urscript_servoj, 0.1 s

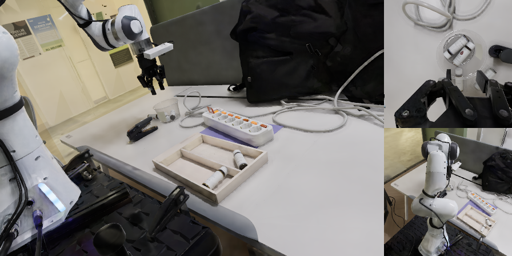R joints 28 34 1 -104 1 140 -69, 581 309 137, 3 1 -100, -99 -11 -3, 50. Camera -19 -620 373, 56 73 -38, 68 -67 -29
servoj([0.4818, 0.6012, 0.0107, -1.8142, 0.0148, 2.4504, -1.2096])
rq_move(111)

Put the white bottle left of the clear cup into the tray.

servoj([0.5757, 0.6968, 0.0252, -1.6545, 0.0074, 2.3612, -1.2019])
